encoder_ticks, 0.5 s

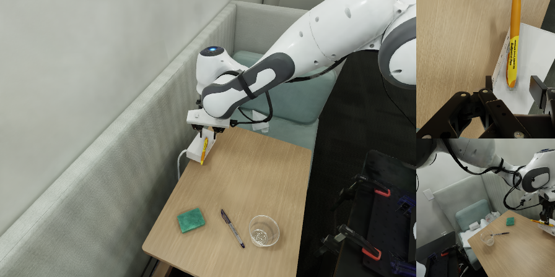R joints -2 57 1 -80 -1 138 62, 710 -23 133, -3 1 -100, 91 42 -2, 48. Camera 410 490 796, 33 -57 -75, -83 -55 5
2021,2696,2054,1137,2038,3616,2755,48

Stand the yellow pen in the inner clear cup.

2020,2742,2053,1168,2037,3649,2757,40
